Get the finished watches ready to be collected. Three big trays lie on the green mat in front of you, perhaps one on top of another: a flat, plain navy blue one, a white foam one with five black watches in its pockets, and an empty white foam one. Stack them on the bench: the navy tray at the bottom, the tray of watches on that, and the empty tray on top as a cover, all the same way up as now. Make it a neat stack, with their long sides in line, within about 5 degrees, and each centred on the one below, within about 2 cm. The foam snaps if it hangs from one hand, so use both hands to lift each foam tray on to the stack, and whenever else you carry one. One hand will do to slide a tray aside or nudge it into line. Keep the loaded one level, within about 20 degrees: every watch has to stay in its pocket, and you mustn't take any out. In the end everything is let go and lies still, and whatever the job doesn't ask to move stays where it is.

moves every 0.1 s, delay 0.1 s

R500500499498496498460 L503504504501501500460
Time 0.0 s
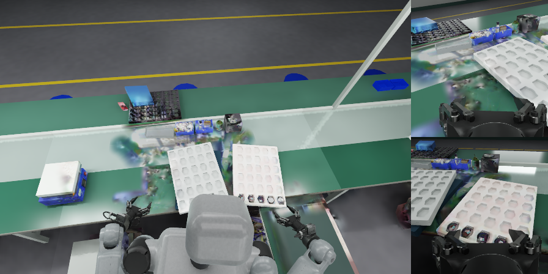C555 R618806347470557577594502535091e582788224 L426805355525558578595501469089e419765211

R500500499497492496460 L507507508501502501460
R501500499494485491461e551469489 L512513515501504501462
R501501499492481489480e565457490 L516516520502506502480e473503518
R500503497489477487492 L518520522502508503492e465502524
R498503499489475486500 L520522521500510503500
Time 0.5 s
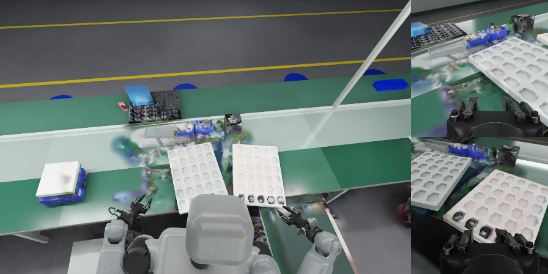C555 R617806346462567564584495554043e600777222 L432810362529556578593505462043e412767217

R497502502490475486500e566448517 L519521523499511504500
R496502504490475486500e563442522 L518520524500511505500
R493506504489474486500 L517520522499512506500
R490505507491473487500 L516520521497512507500e464498545
R487506511492473488500e546445547 L514517520497512507500e464494547
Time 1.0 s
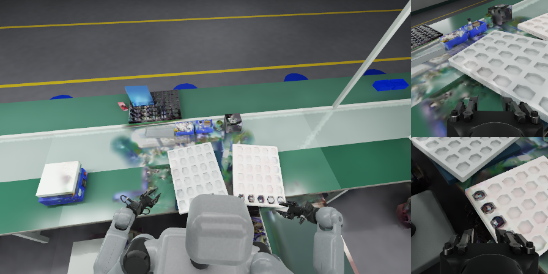C555 R615807347458584534551491586042e628754234 L441820373539560570582512445042e397770234

R485506515492474488500e543438554 L514516518497512507500
R480511517492473489500 L512515515497512507500
R476512521493473490500 L510512515497511507500
R472513527495476492500 L508511513497510506500
R468513532496477494500 L508510513497509506500e484491538
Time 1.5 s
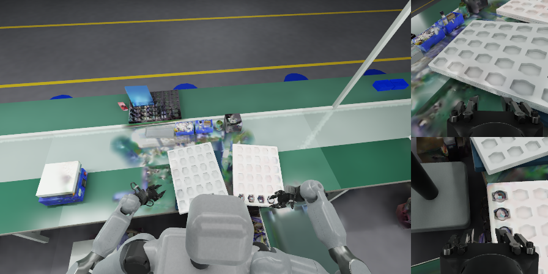C555 R604812357464593507507496600042e644728262 L448827381544568558567517428042e384768256

R464517534497480496500 L507510511497508506500e486491536
R462520537498482497500 L506509510497508506500
R458523538499485500500 L506509509497508506500
R455523541500488503500 L505507510497508505500
R453524543501491505500 L505507510497508505500
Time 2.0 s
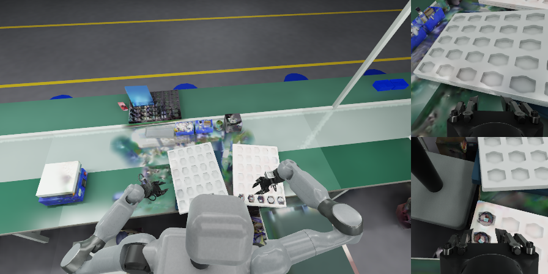C555 R584819377464593496478496597042e640706302 L452831386545576547553519418042e380766273

R452524545502493507500 L504507510497508506500
R451524544502495509500 L505507509497508506500
R451524545503496510500 L505506510497508506500
R453524543503498510500 L505507509497507505500
R454523542503499510500 L505506509497507505500
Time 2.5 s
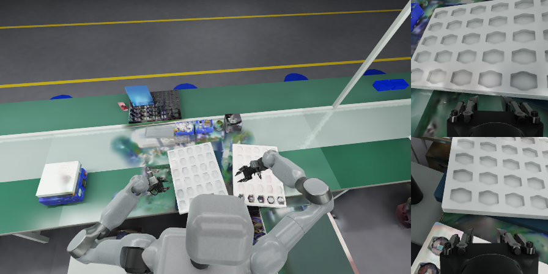C555 R560829400449586497471486595042e625712329 L454835390543583536539519410042e381766286

R461521536503500510500 L505506507497507505500e504499525
R465518531503500509500e475533521 L505504508497507505500
R476515521502501506500 L503504506498505504500
R481510515501501505500 L503503505499503502500
R490505507 L501502501
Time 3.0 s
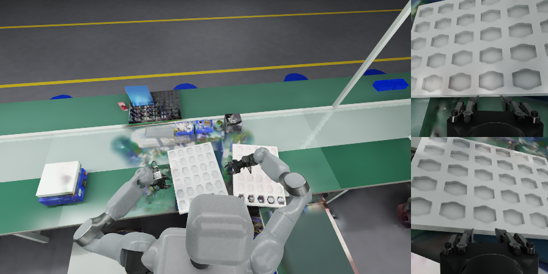C555 R544836416437577502474477594042e613725341 L456837393540587528527518405042e383767297

R496503503
hold
hold
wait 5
R500509500 L501509500
R500518500 L501519500
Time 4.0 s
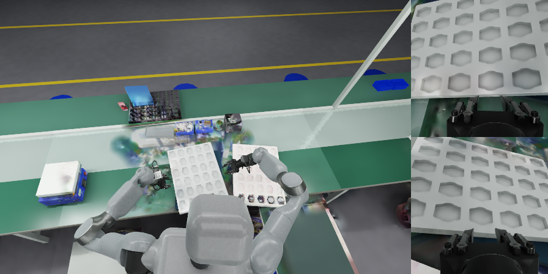C555 R542837417436576502474476594042e611728342 L457838394540588527526518405042e384767298

R500526498 L502527499
R500529498 L501529499
R500525498 L501524499
R500520498 L500518498
R497510498 L504509500
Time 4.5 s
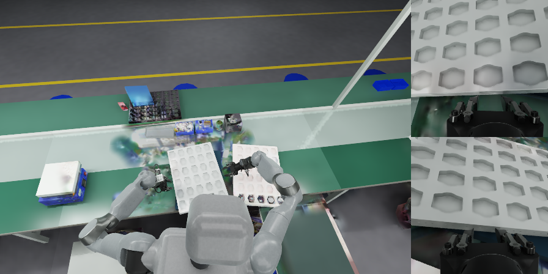C555 R542848417435576502475476594042e607734343 L457849394540588527526517405042e386771298

R493504497e502507497 L507504501
R491501497e503505497 L509501503
R490499497 L509500504
R492495497 L508494502e505506501
R493490497 L507489501e503504499
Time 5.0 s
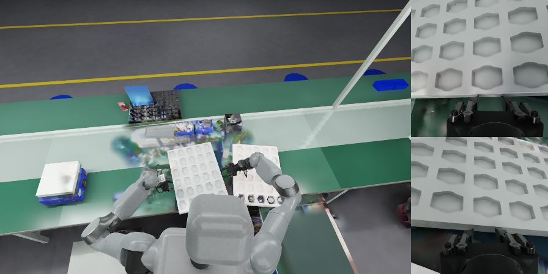C555 R541850417436577503475476594042e608736343 L459851394538588527527517405042e388773299

R493484497 L507482501
R493480498 L508479501
R493485498 L507484501
R493492498 L507491501
R492497497 L507496500
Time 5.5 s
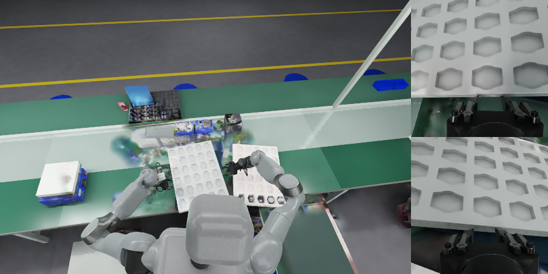C555 R541845417437577503475476594042e610733342 L459846395538588527527517405042e387772298

R492497497 L507496500
R492497497 L506496500
R492497498 L507496500
R493498498 L507496500
R493498498 L507496500
R493498498 L507496500
R493498498 L507496500
R493498498 L507496500
R493497498 L507496500
R493497498 L507496500
R493498498 L507496500
R493498498 L507496500
R486497495 L500496498
R479497492501500501500 L492497496
R467497485501501501500 L480497493501503498500
R461498480 L473497491502504498500
R449497475500501502500 L461498489501503499500
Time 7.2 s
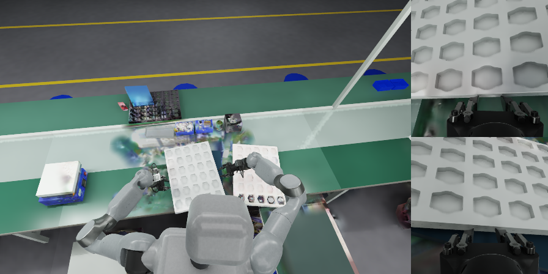C555 R533845414437578505477475594042e611732342 L451845393539588527525518405042e384768295

R443496473501502501500 L455498487501503499500
R438495468500501501500 L449498487501504499500
R437495468500501502500 L448499486500504499500e485477480
R435495470501502502500 L447500486500504499500e488479482
R435496469501502502500 L447500485500503499500
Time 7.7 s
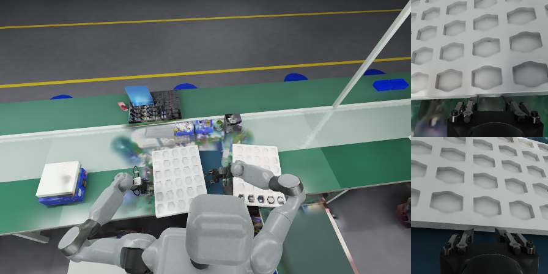C555 R509845403438578511484474595042e609731343 L425845387541588525518520404042e375756286

R434496467500501502500 L446500485500503499500
R434496468500501501500 L447500486501504499500
R434495468500501501500e475520510 L446500486500504499500
R433494468500501502500e473523509 L446500486500503499500
R434495468500502503500 L447500487500503499500
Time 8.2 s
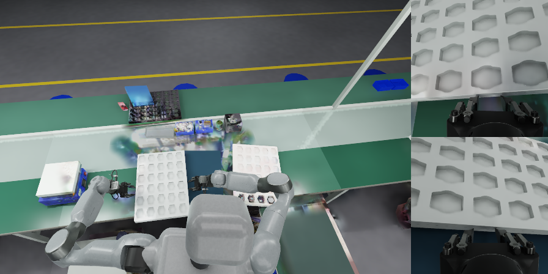C555 R481845391440578516490473596042e599737348 L396845380543587523511520403042e370746281

R435495468500502503500 L448500486500503499500e501502499
R441499470499501502500 L455503490500502499500e503510501
R448502475499500502500 L462508492500501499500
R461511483500500502500 L475517495
R471518488 L484523497500501499500
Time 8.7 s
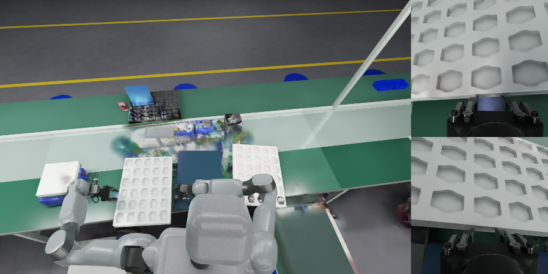C555 R456847379439578518495474596042e584747351 L371847374544588520506520402042e370747282

R483523493 L497526499
R489523496500500501500 L503525501
R494516498 L507518502
R494509497 L508511502
R496501498 L505504503
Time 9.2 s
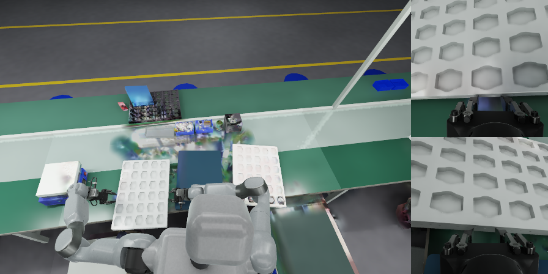C555 R451857377440578518496474596042e578754350 L367857372544588519505519402042e374755286

R499499498 L504502503
R506499498 L498501502
R512500499 L492501501
R511501502 L493500501
R508502504 L497500501
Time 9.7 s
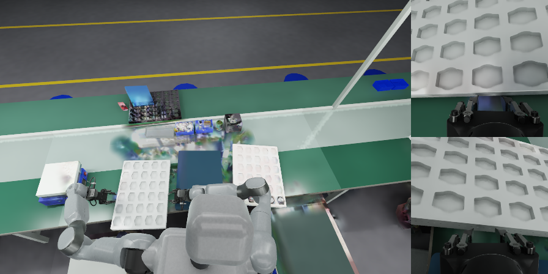C555 R452856376438576517495474596042e579754350 L365858373545587520505520402042e375757288

R504501503
R504502502
R504502503
R504502503
R503501503
R502501502
R502501501
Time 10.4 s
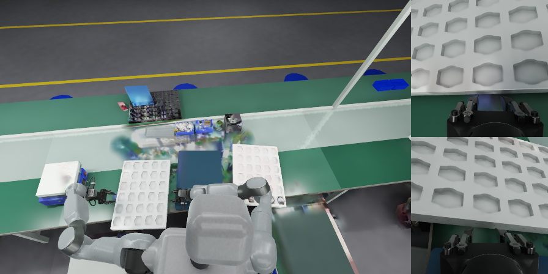C555 R453857377438577518495474596042e580753350 L365858373545587520505520402042e375757288

hold
hold
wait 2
R505500501 L500495500
R511501501 L500491500
R516501500 L498484499
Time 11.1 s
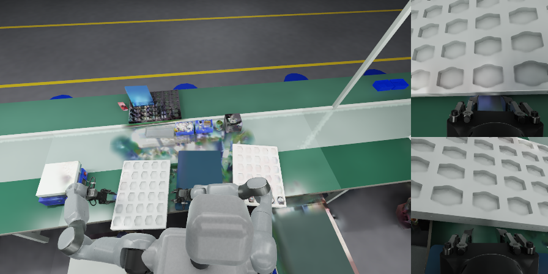C555 R455857377438577518496473596042e581753349 L366857373545587520505520402042e375756288

R520501499 L498479499
R524502501 L500478500
R526504501 L503479501
R523506501 L506484501
R521507501 L508488501
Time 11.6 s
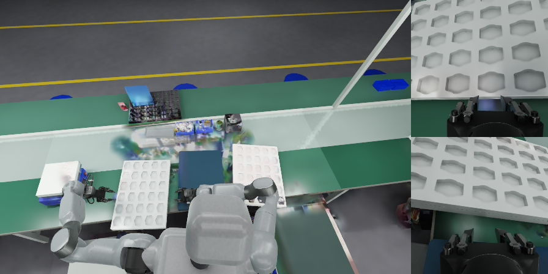C555 R462855377437575518495473596042e588751348 L366848373545587520505520402042e372750284

R517509500 L505494501
R513509500 L501498501
R511510500
R511510500
R511510500
R511510500
R511510500
R511510500
R511510500
R511510500
R511510500
R511510500
R511510500
R518503500500501497500 L511498502
R525497500499501496500 L522496504500500499500
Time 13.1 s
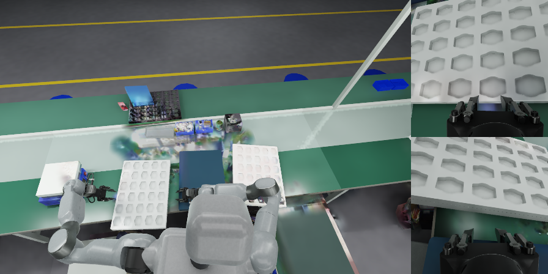C555 R464854377436575518495473596042e591749348 L368846374545587520505520402042e371748283

R534486502499502496500 L542493507501501498500
R539476503499502496500 L554491509500501497500
R548472505498502496500 L568490510500502497500
R552470507498502497500 L572491512500501497500
R560481511499502496500 L576494510500502496500
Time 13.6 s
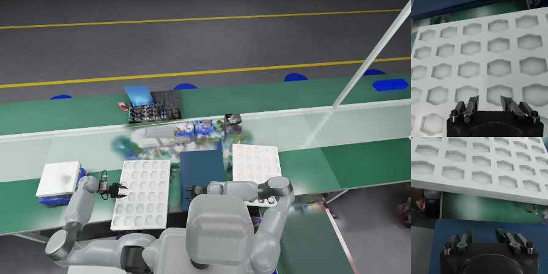C555 R482845378442580517495476597042e604739344 L391842378547586520507519402042e371747281

R564492512499502496500 L577497511500502496500e511527502
R566498512498503496500 L577500510500501497500e514533505
R566499513498503495500 L577497512501501496500
R566498513499503495500 L576497512501501496500
R566498514499503496500 L576498511501501496500
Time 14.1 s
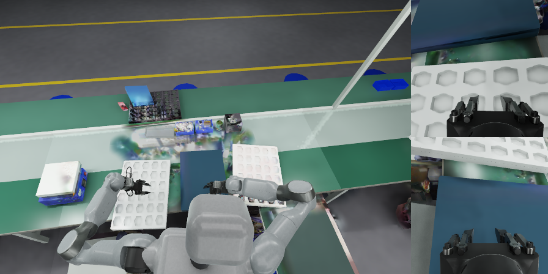C555 R513842382449584516496479598042e620728334 L428842384552583520508518402042e377760284

R567499513498503496500 L576498511501501497500
R567500514498503495500 L575498511500501497500
R566499514499503495500 L576497511500501496500
R566499514499503495500 L574498510500501496500e535533522
R566499513498503495500 L574499510500501497500e538532523
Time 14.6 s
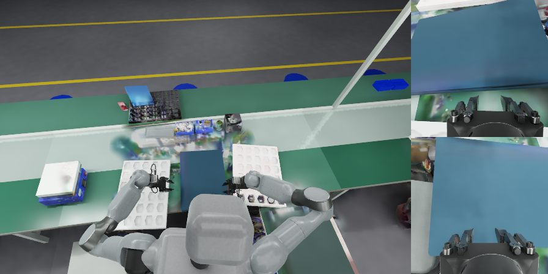C555 R545842387456589514498483599042e631721322 L464842390556580520509518402042e389775294

R566499514498503496500 L575499510500501497500
R566499514499503496500 L574498511500501496500
R567500513499503495500 L572499511500500497500
R566500512498503495500 L572500510500500497500
R565499512498503495500 L573500510500501497500
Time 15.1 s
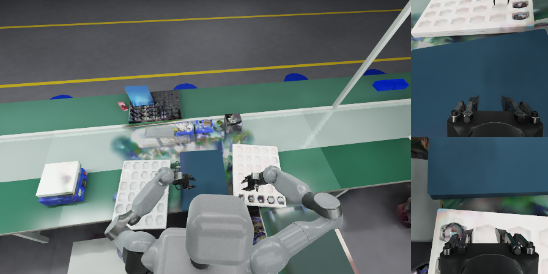C555 R577842392464592512500487599042e635718315 L501841395560577519509517402042e410788307

R565499513499503495500 L571501510500500497500
R565499513499502496500 L571501511500500497500e555513519
R566500512498502496500 L571502510499500497500e557509519
R567501512498503495500 L572501509498500497500
R563505510498503494500e496509507 L569504511499500498500
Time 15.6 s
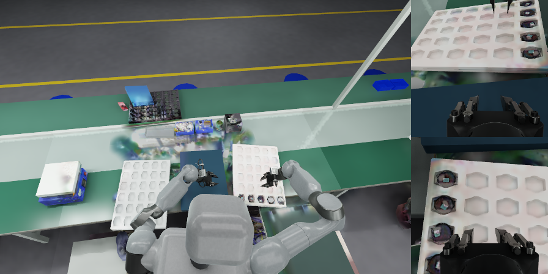C555 R609842398471595510502490599042e636718314 L538841401565574519510517402042e436793317

R562508510498502495500e494512511 L569507510500500498500
R552512508498502496500 L562513508
R547515507498502496500 L555518506499500499500
R531513505 L539517505e513478530
R523511504499501498500 L523516504500500501500
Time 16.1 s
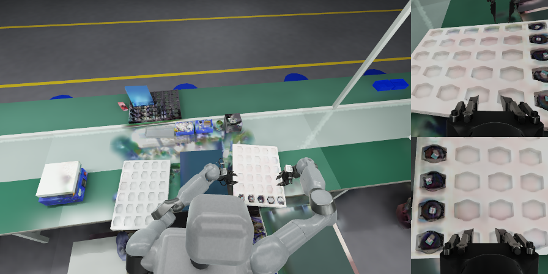C555 R637846401478597508504493600042e633723319 L571844405568571519511515402042e459789327

R509507502 L509509503
R501503501 L501506500
R497501500
R497500500
R497501500
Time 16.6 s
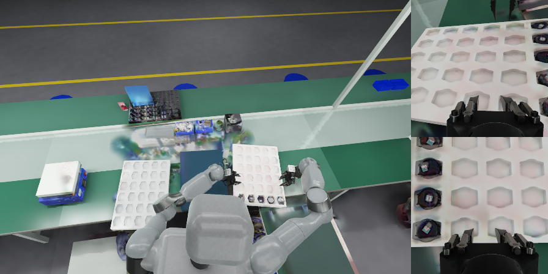C555 R641848402480598508505493600042e631725322 L575847406568571519511516402042e460784334

R498501501
R498500501
hold
hold
hold
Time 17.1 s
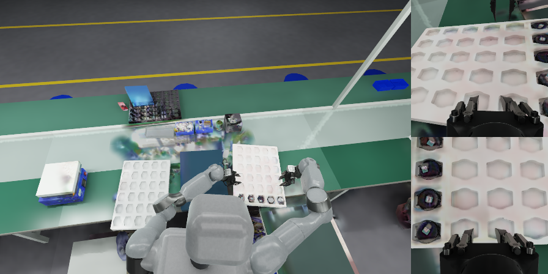C555 R641848402480598507505493600042e631726322 L575847406568571519511516402042e460784334

hold
R500508500 L501508500
R500515500 L503516500501499499500
R500520498 L503522499
R500521498 L503522497501499499500
R500517499 L501517499
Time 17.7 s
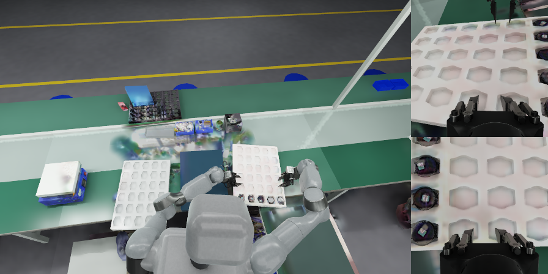C555 R641853402480598508505493600042e629729324 L577853406569569521513517402042e460783335

R500512499 L501513498
R501506500500500500460 L500506500500500501460
R501503500500500500460 L498504500500500501460
R501501500500500500470 L498503500500500501469
R500500500500500500485 L499501500500500501481
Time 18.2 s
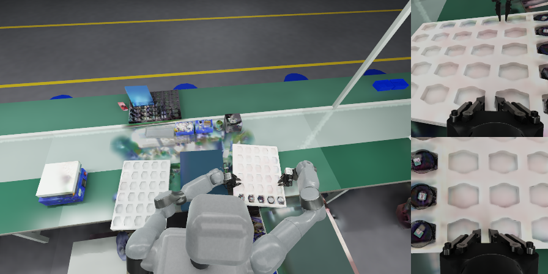C555 R641857402480598507505494600016e627732325 L578857405569569521513517402020e460781337

R500500500500500500485 L499501500500500500481
R500501499500500500485 L499502500500500500481
R500495499 L499496500
R500490500 L499491500
R500482500 L500483500
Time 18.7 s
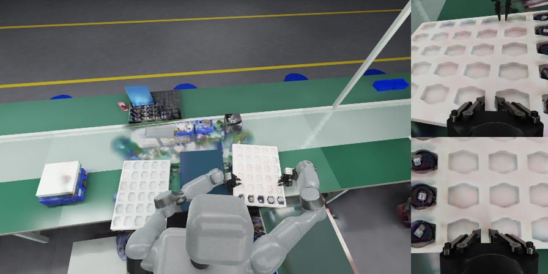C555 R640857402480598507505494600016e628731325 L577856405569570521513517402020e459781338

R502478501 L501477501
R503485501 L502482502e493493508
R503494500 L503490502e496494506
R502499498 L501497501
R502499498 L501497501
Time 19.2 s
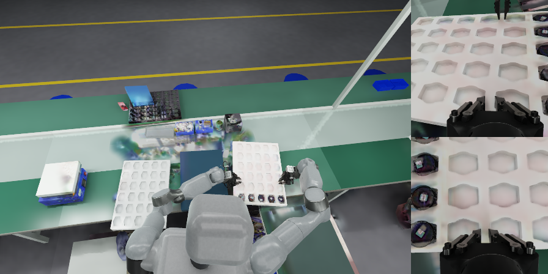C555 R640851402479598508505493600016e630727323 L577851405568570521513517402019e457779339

R502499499 L501497501
R502500499 L501497501
L501497501
L501498501
L501498501
L501498501
L501498501
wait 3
R500491499499500500490 L499491500499500500490
R499482499497500500490 L499482500497500500490
R490479501497500500490 L490478500497499500490
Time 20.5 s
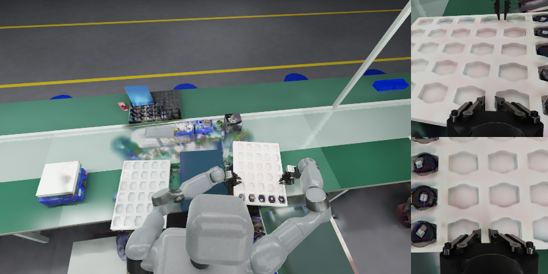C555 R640848401479598506505495600016e630726323 L577849404569570520513515402019e455778340

R481480501497499501490 L481479500497499501490
R467487498496498501490 L468487496496499501490e466494504
R458492498496498500490 L459492495496498500490e458495500
R446498497498497500490 L446500493
R441500496500497500490 L442502491500498501490
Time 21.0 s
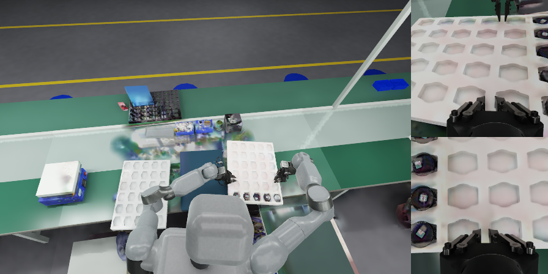C555 R627842401479598500504501600016e630721323 L564841403568571517515509402019e441776341

R439501494500496501490 L441503489
R440500494500496501490 L441503489500498500490
R439500495500497500490 L440504490500497500490
R438500496500497500490 L439504490500497501490
R438500497500496501490 L439503491500497501490
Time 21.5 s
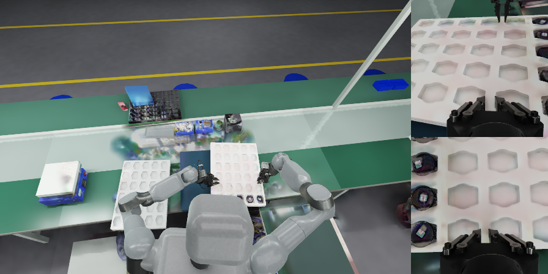C555 R598843398479598499501502600016e629718324 L534841398568571519518509402019e415775331

R437500497500496501490 L439504491499497501490
R437501496500496500490 L438505490499497501490
R436501495500496500490 L437506490
R437501495500496500490e483508518 L438505489499497501490
R438501495500497500490e481509519 L439506490499497501490
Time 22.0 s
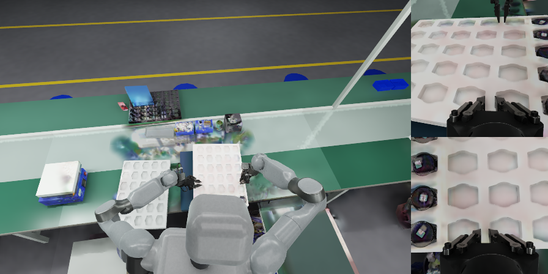C555 R568843397479598498496501600016e623718332 L505841394567571522522509403019e395768318

R445505495500497501490 L447509491
R453507496 L454511492499498502490e482491475
R468512496 L468516494e491499482
R478516497 L478520496
R488514498 L488518497
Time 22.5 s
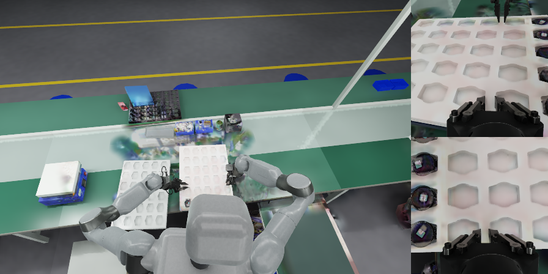C555 R548847396479598498493501600016e615722339 L485845391566571524524509403019e384763308

R493509498 L493514498
R496504499500499500527 L496509499500499501523
R497502499500499500527 L496507499500499501523
R496501499500499500522 L497505497499500501520
R496500501500499501507 L498505495499500501506
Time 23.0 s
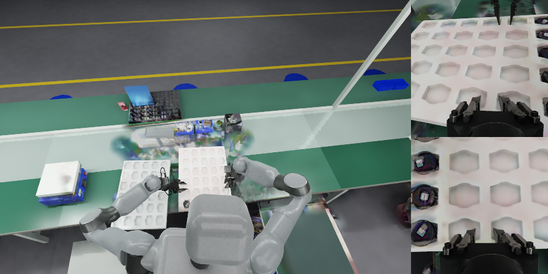C555 R546850395479598497493502600038e613724341 L483848392566571525526510404037e385764307

R496500500 L498505495
R497499500 L498505495
R497499500 L498504496
R498499500 L499503497
L499502498
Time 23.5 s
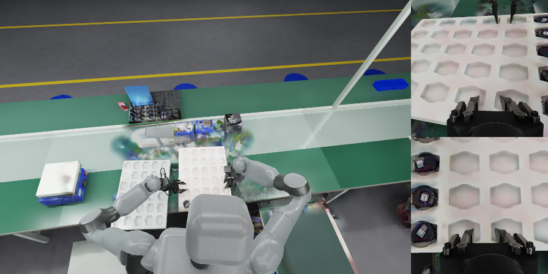C555 R546850395479598497492502600041e613724341 L482849391565572525526510404040e384763307

hold
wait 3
R500489500 L494489499
R500479500 L488478499
R494472501 L473471498500501502500
R486471499501501502500 L462469497501502503500
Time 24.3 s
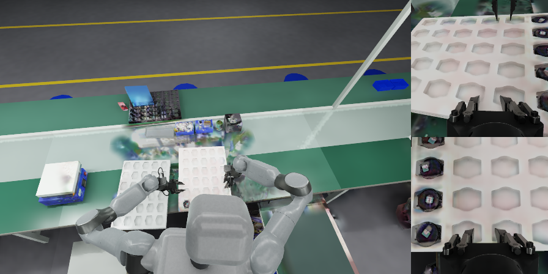C555 R545845395479598496492502600041e614722340 L478845389564573524525509404040e381760304

R468480494502500504500 L444480494501502505500
R457488491502500505500 L436491491501503505500
R444496485501500507500 L429498490501503506500e484475475
R437500484501500508500e482506513 L427501490501502507500e487478476
R435502481501499507500e478507515 L428501490500502506500
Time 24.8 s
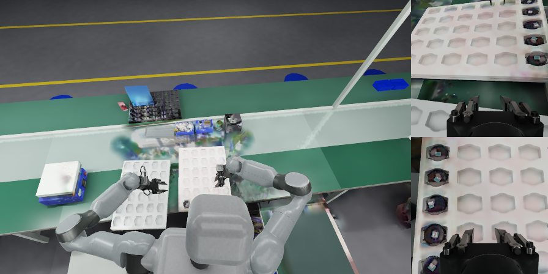C555 R525838392470595500494498600041e612722342 L448838385559578521519513403040e372745295

R436503481502498506500 L428501490500502506500
R434502481501499507500 L426501491501502507500
R435502480500499508500 L426501490501502507500
R434502481501499508500e469511515 L426501489500502506500
R435503481501500507500e465508516 L426501489500501506500
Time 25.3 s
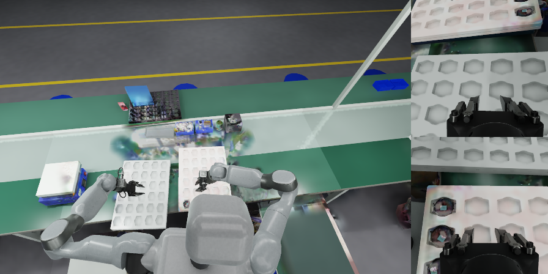C555 R493838385457590503495494600041e601729348 L412838379551584519512516402040e367734287

R435504481502499506500 L425502489500501507500
R435505482502499507500 L425503488500502507500
R441511484501499507500 L430508491500501506500
R447515487500499506500e462517508 L435513493500501505500
R461517492500500504500e467510507 L454516497500501504500e504522504
